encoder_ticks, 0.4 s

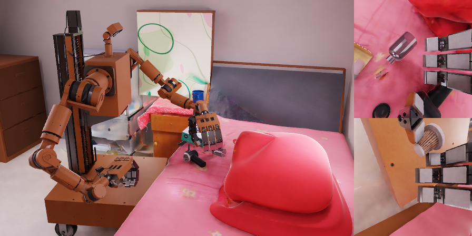R joints 77 -47 -125 -78 -18 -69 22, 91 -226 -110, 7 3 -100, -94 -33 -7, 18, tips -138 -53 129, -137 -96 124, -91 -103 116, -71 -129 105. L joints -138 -98 -51 35 -109 -48 -75, 529 -75 72, -3 27 -96, 85 -50 -16, 36, tips -136 63 125, -131 103 125, -107 130 125, -83 154 113. Camera 570 -1773 860, -10 93 -34, 99 11 0
2926,1515,631,1165,1844,1268,2300,18,-138,-53,129,-137,-96,124,-91,-103,116,-71,-129,105,481,931,1471,2451,803,1499,1194,36,-136,63,125,-131,103,125,-107,130,125,-83,154,113

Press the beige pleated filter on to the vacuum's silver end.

2926,1515,631,1165,1844,1268,2300,17,-138,-53,129,-137,-96,124,-92,-104,117,-71,-130,105,475,926,1473,2427,776,1513,1195,35,-136,63,125,-131,103,125,-107,130,125,-83,154,113
